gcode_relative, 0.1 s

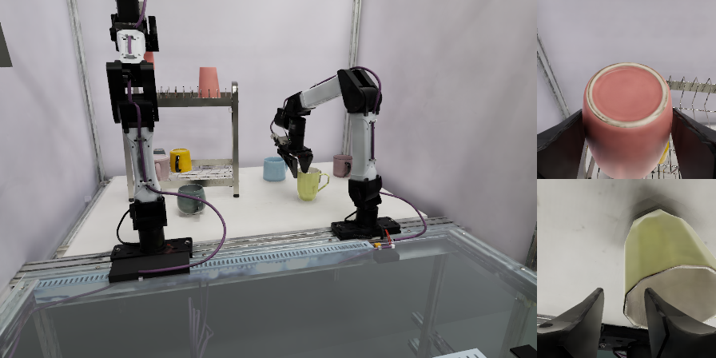R 273 -179 108, 15 2 -99, 32 -95 3, 38. L 406 332 541, 99 1 11, 1 -100 0, 71. Camera -824 188 469, 92 -22 -31, -23 -97 0

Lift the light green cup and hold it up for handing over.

T1 G91 G1 X0.1 Y0.1 Z-0.5 A-0.5 B-0.1 C0.4 S27.6
T2 G91 G1 X13.8 Y-1.6 Z-1.7 A0.1 B-0.8 C0.0 S31.0
